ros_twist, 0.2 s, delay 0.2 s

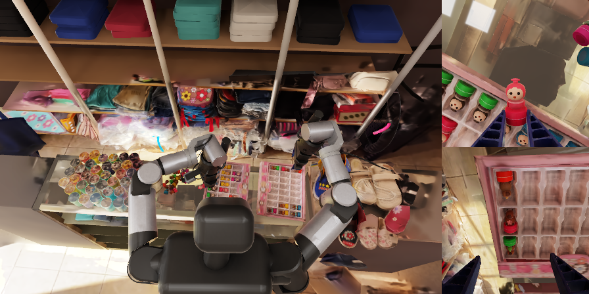R 480 -343 121, 7 7 -100, -99 15 -6, 69. L 392 68 64, -11 22 -97, 91 42 -1, 21. Camera -134 -30 1221, 54 2 -84, 1 -100 -1

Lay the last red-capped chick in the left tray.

right_twist: {linear: {x: 0.000, y: 0.000, z: 0.000}, angular: {x: 0.00, y: 0.00, z: 0.00}}
right_gripper: {position: 0.070}
left_twist: {linear: {x: -0.034, y: -0.064, z: 0.001}, angular: {x: 0.02, y: -0.05, z: -0.38}}
left_gripper: {position: 0.011}
